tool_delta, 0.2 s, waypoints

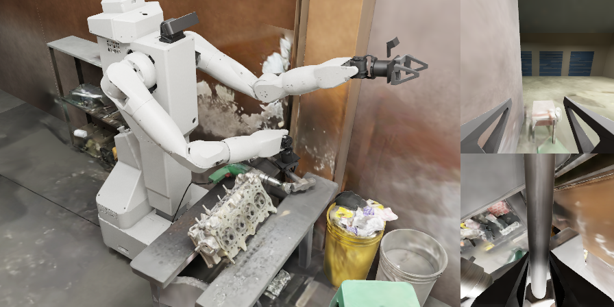R 284 1266 1683, 22 97 10, 85 -24 47, 32. L 617 589 1340, 78 -21 -59, -60 0 -80, 89. Camera 1305, 0 56 83, 100 0 0

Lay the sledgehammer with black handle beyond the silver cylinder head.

R485524481494501500469 L500500500
